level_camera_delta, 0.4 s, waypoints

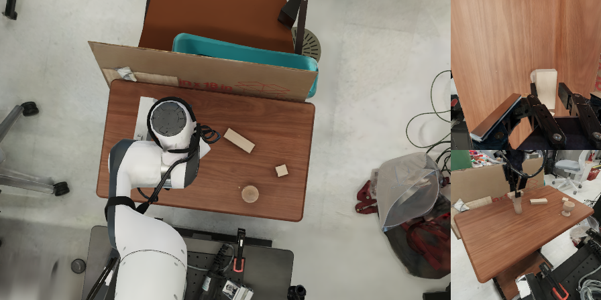R -110 1228 100, 0 100 0, 15 0 99, 38. Camera 1333, 0 100 5, 100 0 0

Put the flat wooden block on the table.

R503489496500501500462
